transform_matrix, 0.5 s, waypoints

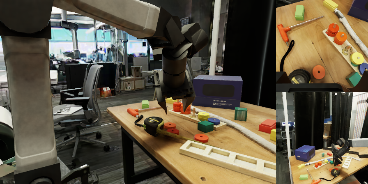R 388 44 70, 48 51 -72, 80 -59 12, 50. Camera 14 -326 234, 54 82 -20, 83 -55 -2
matrix: 0.364 0.801 0.475 0.388 0.631 -0.587 0.506 0.044 0.685 0.116 -0.719 0.070; gripper: 0.050

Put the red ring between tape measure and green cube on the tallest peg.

matrix: 0.417 0.771 0.481 0.369 0.614 -0.629 0.476 0.035 0.670 0.097 -0.736 0.060; gripper: 0.049
